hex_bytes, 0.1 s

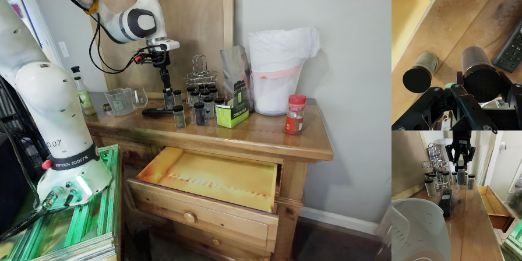R -143 218 828, 6 100 2, -21 0 98, 45. Camera 352, -5 45 89, 99 10 0

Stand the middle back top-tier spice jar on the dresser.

8048028567FE8027F5EF0
